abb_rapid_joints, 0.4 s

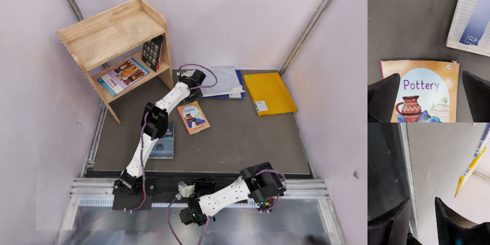R joints 110 112 68 -72 48 31, 31 -59 67, 78 -2 -62, 62 1 78, 31. L joints -33 142 132 -57 -23 -53, 486 37 59, 50 14 -85, 39 -92 8, 83. Camera -153 45 938, 48 2 -88, 1 -100 -2
T_ROB_R: MoveAbsJ [109.9,111.6,68.2,-72.3,47.8,31.1], vmax, fine, tool0;
T_ROB_R: g_MoveTo 31.5;
T_ROB_L: MoveAbsJ [-33.3,142.1,132.0,-57.1,-23.2,-53.2], vmax, fine, tool0;
T_ROB_L: g_MoveTo 83.3;

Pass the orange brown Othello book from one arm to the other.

T_ROB_R: g_MoveTo 32.5;
T_ROB_L: MoveAbsJ [-34.2,144.2,136.3,-61.7,-28.7,-51.8], vmax, fine, tool0;
T_ROB_L: g_MoveTo 84.5;
